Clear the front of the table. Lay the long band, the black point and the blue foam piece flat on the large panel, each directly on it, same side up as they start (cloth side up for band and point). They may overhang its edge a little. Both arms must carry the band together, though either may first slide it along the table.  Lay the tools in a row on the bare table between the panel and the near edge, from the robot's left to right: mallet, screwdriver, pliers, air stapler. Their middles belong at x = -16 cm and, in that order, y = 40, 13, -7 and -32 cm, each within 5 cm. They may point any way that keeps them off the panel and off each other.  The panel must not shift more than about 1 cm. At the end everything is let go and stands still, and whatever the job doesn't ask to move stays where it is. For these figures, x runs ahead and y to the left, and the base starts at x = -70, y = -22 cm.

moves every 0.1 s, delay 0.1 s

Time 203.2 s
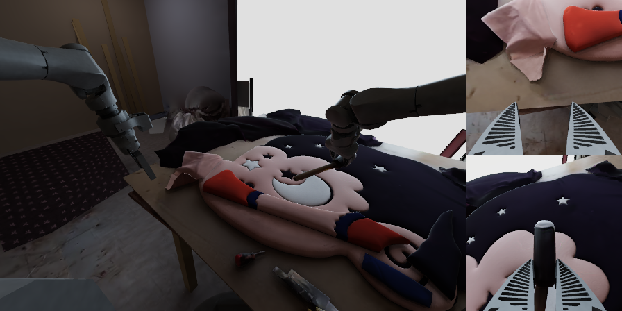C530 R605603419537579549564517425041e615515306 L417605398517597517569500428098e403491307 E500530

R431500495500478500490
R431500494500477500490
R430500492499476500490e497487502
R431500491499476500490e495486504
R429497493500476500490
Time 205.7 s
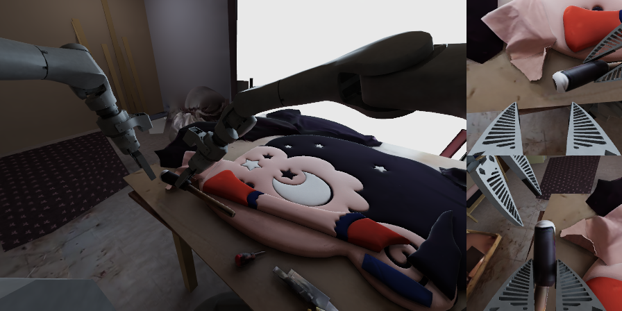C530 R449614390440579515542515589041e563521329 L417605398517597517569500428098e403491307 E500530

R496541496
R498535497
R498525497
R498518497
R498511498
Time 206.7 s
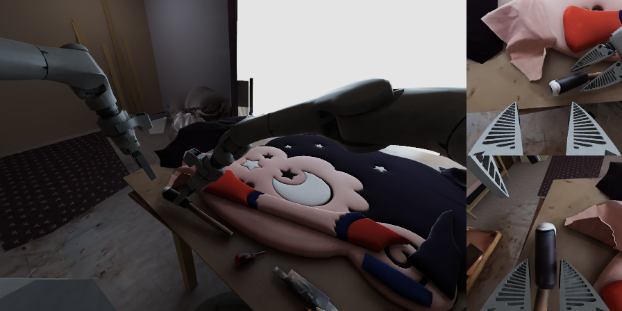C530 R447630390439578514542517589059e558534328 L417605398517597517569500428098e403491307 E500530

R501503498
hold
hold
hold
hold
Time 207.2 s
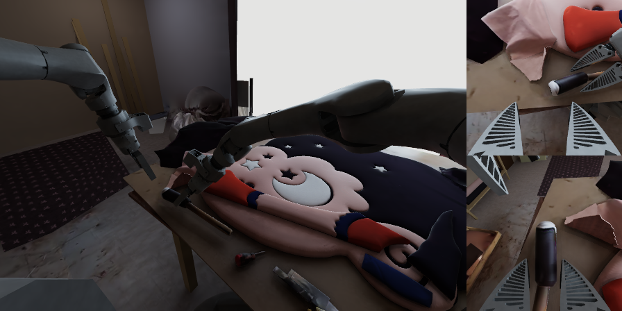C530 R448631389439578514542517589061e559534328 L417605398517597517569500428098e403491307 E500530

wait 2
R500496499
R500491499
R500476500
R501464500
R502457493
R502456486
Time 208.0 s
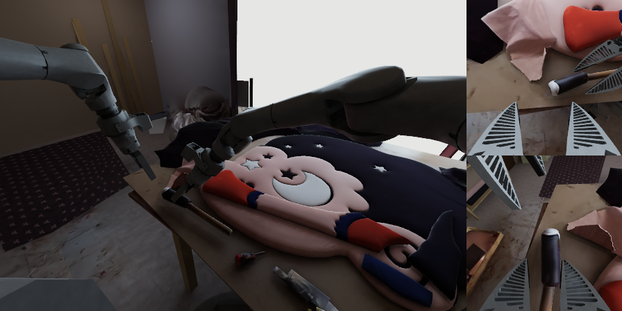C530 R447620387439578513541517589061e562527328 L417605398517597517569500428098e403491307 E500530

R502458481e519478501
R503459480e518482500
R505474486
R505485494
R503493499
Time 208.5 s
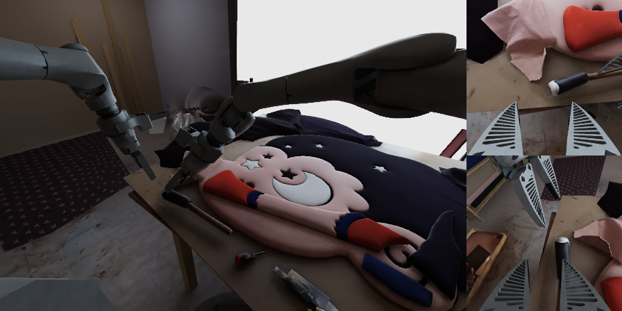C530 R447605379439578514541517590061e568519329 L417605398517597517569500428098e403491307 E500530

R501496500
R501498500
R501498500
R501498500
R501498500
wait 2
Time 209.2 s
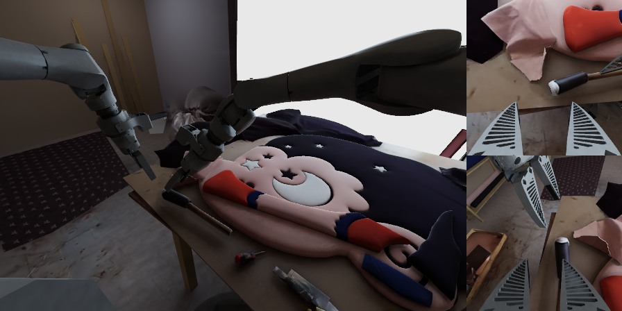C530 R448604379439578514542517589061e569518329 L417605398517597517569500428098e403491307 E500530

hold
hold
hold
hold
hold
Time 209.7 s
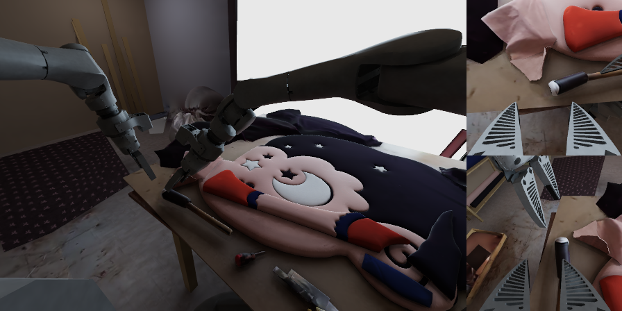C530 R448603379439578514542517589061e569518329 L417605398517597517569500428098e403491307 E500530

hold
hold
hold
hold
hold
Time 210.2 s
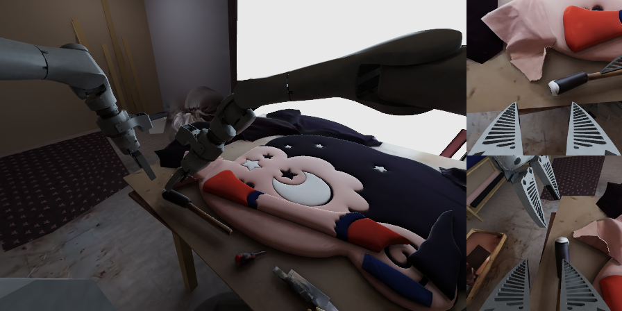C530 R448603379439578514542517589061e569518329 L417605398517597517569500428098e403491307 E500530

hold
hold
hold
hold
hold
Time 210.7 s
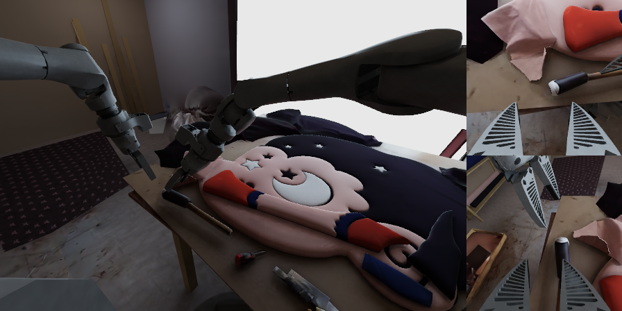C530 R448603379439578514542517589061e569518329 L417605398517597517569500428098e403491307 E500530

done
